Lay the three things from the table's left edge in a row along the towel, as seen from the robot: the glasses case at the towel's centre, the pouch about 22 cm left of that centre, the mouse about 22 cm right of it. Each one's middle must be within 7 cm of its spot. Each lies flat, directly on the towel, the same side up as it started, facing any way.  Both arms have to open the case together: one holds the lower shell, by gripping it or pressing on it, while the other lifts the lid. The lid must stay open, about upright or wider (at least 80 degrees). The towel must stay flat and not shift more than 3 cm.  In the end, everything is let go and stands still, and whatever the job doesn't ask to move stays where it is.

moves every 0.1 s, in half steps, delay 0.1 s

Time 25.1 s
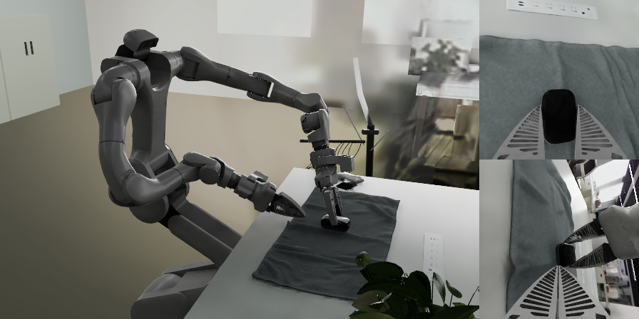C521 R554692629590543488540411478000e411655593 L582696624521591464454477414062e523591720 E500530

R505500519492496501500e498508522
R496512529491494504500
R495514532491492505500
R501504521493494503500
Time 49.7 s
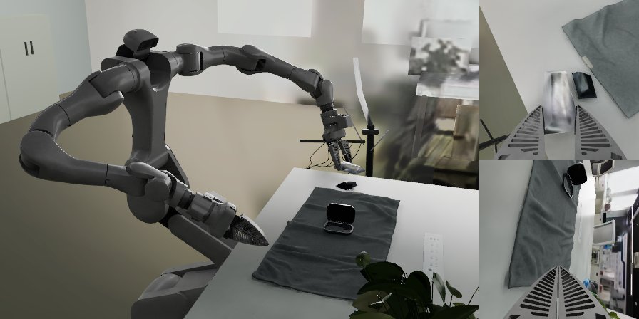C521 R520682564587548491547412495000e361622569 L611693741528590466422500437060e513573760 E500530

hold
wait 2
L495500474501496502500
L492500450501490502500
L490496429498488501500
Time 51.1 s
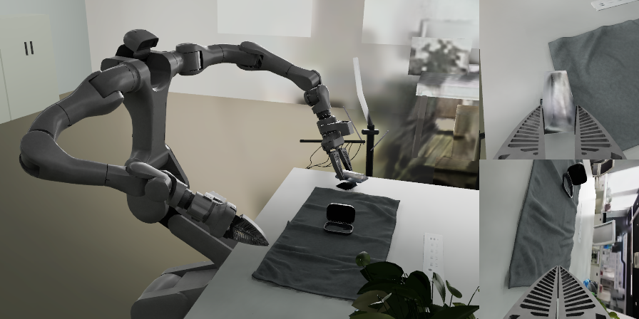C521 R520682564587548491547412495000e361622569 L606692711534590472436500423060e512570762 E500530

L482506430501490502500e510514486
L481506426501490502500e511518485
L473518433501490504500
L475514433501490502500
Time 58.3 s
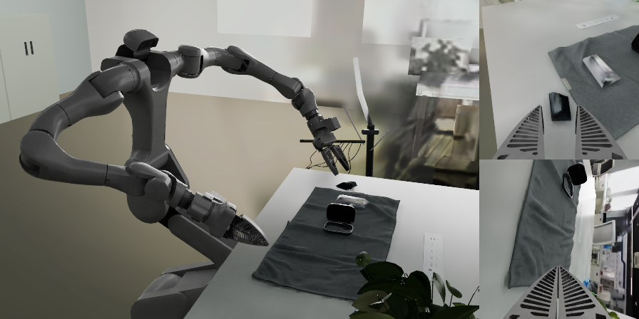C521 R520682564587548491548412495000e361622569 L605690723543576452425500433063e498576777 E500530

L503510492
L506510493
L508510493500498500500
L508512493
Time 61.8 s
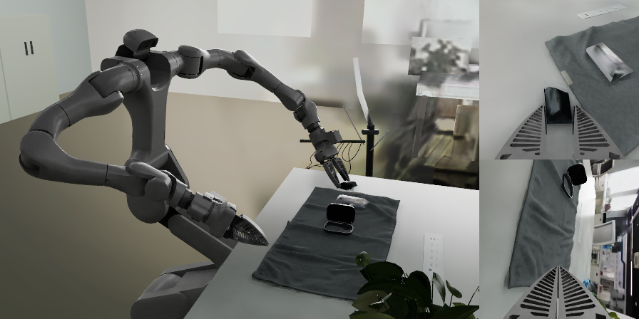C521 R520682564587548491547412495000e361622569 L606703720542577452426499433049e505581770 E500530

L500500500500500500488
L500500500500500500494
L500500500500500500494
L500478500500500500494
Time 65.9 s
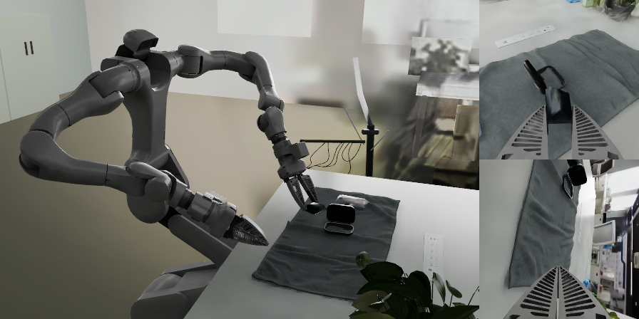C521 R520682564587548491547412495000e361622569 L560690639538577448420500440046e516580754 E500530

L471506430500502500500
L475506428
L481506426499502503500
L483506425e514526441
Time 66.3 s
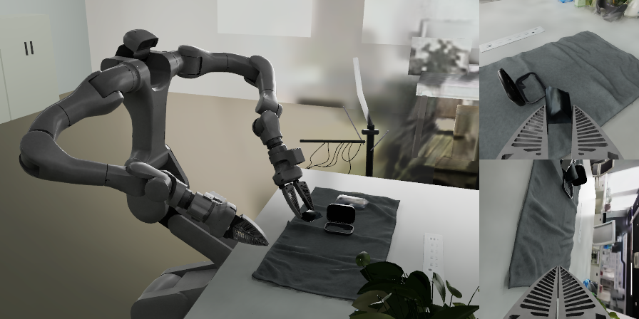C521 R520682564587548491547412495000e361622569 L555691625538577448419500442046e520582743 E500530

L489506425500502500500e514526439
L487518430
L490512429
L496508427501502502500
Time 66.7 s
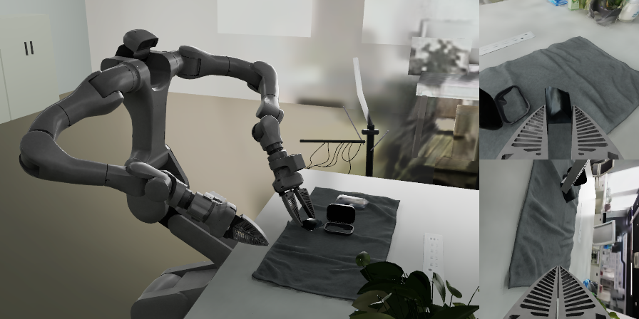C521 R520682564587548491547412495000e361622569 L554691610537576447418500443046e523585731 E500530

L500508425
L500508427501504502500
L498508426
L499508423e491518431
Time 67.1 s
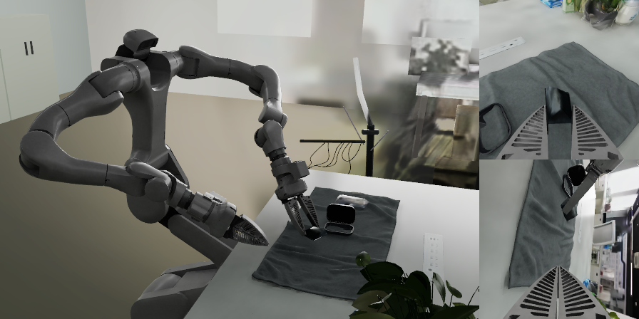C521 R520682564587548491547412495000e361622569 L556691596536577447417500444046e523586717 E500530

L497506424e487520432
L493514458
L494522468501502502500
L501526468
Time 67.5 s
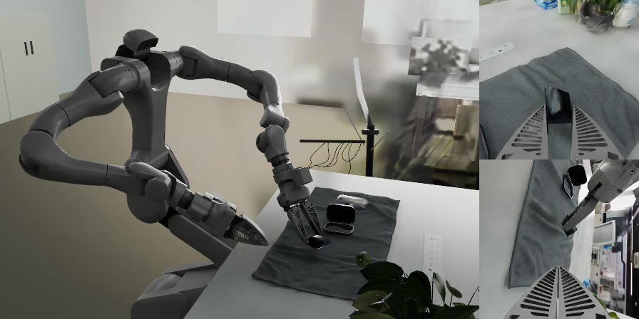C521 R520682564587548491547412495000e361622569 L556692584536577447417500444046e521589706 E500530

L498528467
L496526472
L496522478
L497518482
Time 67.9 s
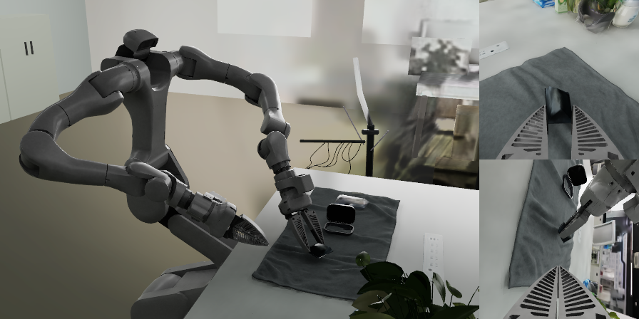C521 R520682564587548491547412495000e361622569 L556696579535577447417500445046e519590700 E500530

L500510487
L498512494
L499516498
L498520501
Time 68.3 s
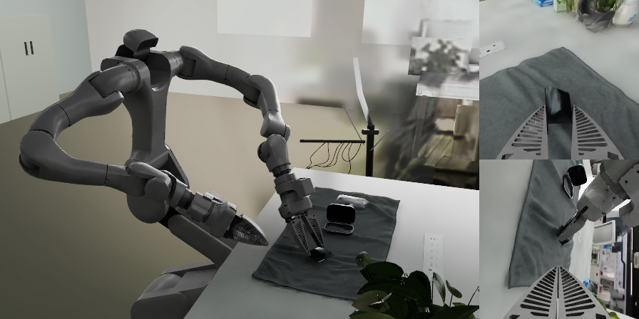C521 R520682564587548491547412495000e361622569 L556698577535577447417500445046e518591697 E500530

L498520501
L497520499
L499514498
L499508498
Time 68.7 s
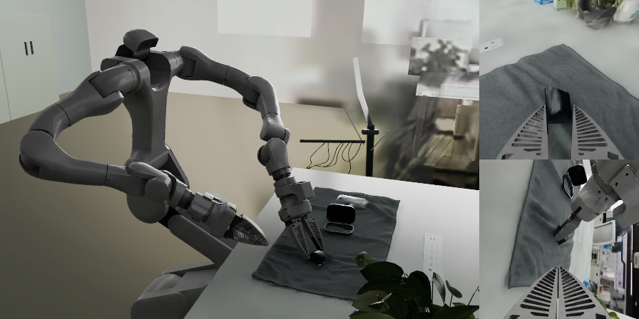C521 R520682564587548491547412495000e361622569 L556700577535577447417500445046e518593696 E500530

L500504500
L500504500
L500504500
hold
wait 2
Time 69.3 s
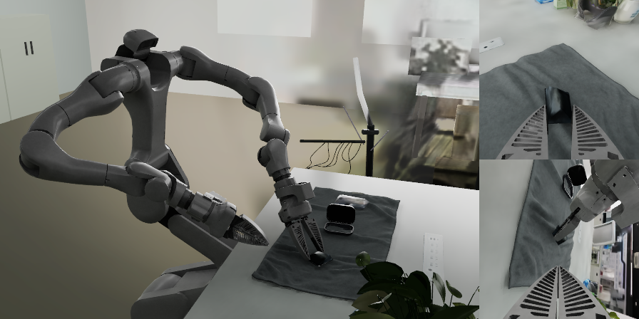C521 R520682564587548491547412495000e361622569 L556701577535577447417500445046e517593696 E500530

hold
L500500500500502500524
L500500500500502500524
L501500502500500500516
hold
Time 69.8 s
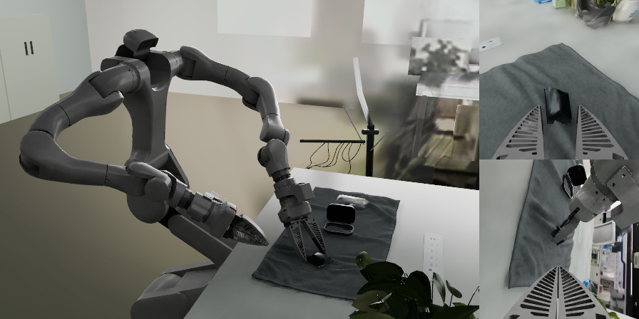C521 R520682564587548491547412495000e361622569 L556701576535577446416499445067e517593696 E500530

hold
hold
hold
L498480505
L495462508
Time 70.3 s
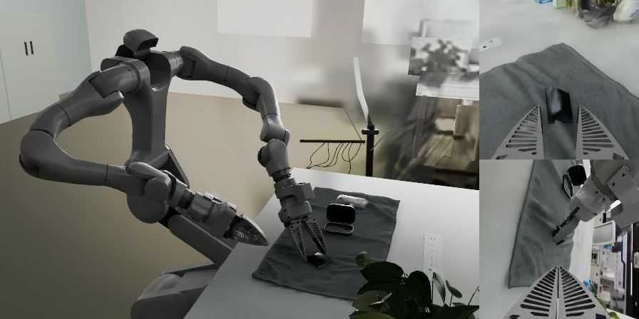C521 R520682564587548491547412495000e361622569 L556701577535577446416500445068e518593697 E500530

L489440517
L487430522
L486424526
L484424532
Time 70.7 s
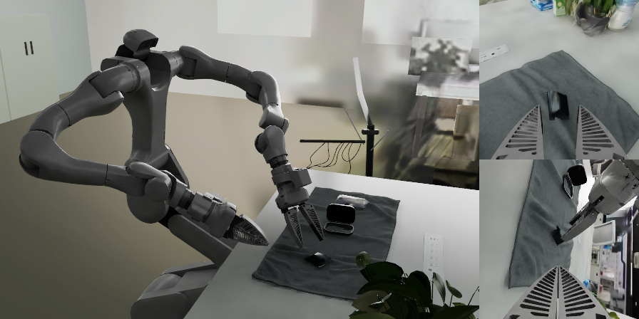C521 R520682564587548491547412495000e361622569 L553689580535577446416499445068e521588703 E500530

L484424532e514476548
L484426532e511476545
L487462522
L497488510
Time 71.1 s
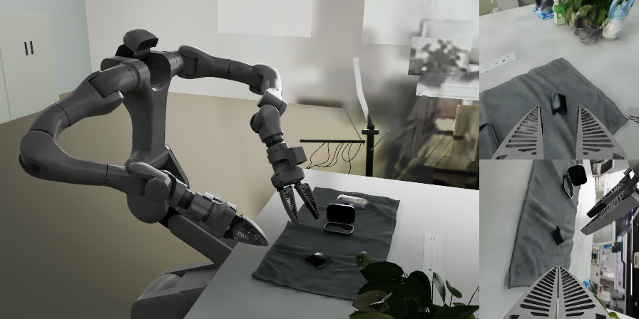C521 R520682564587548491547412495000e361622569 L550675585535577446416499445068e523583711 E500530

hold
hold
hold
hold
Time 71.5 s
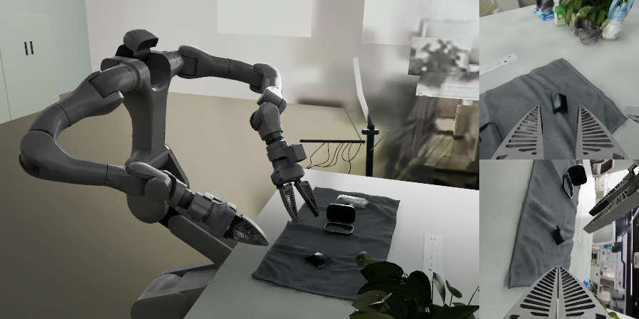C521 R520682564587548491547412495000e361622569 L550674586535577446416500445068e523582712 E500530

hold
hold
hold
hold
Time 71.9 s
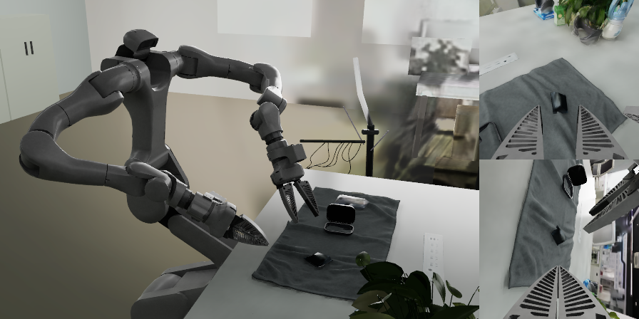C521 R520682564587548491547412495000e361622569 L550674586535577446416500445068e523582712 E500530

hold
hold
hold
hold
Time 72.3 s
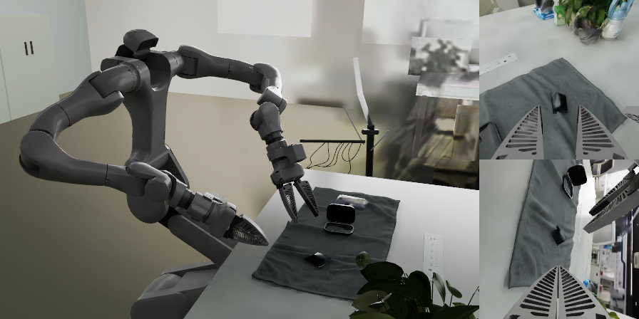C521 R520682564587548491547412495000e361622569 L550674586535577446416500445068e523582712 E500530

hold
hold
hold
hold
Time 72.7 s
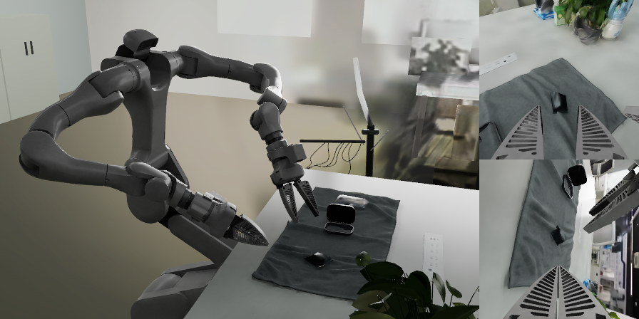C521 R520682564587548491547412495000e361622569 L550674586535577446416500445068e523582712 E500530

done
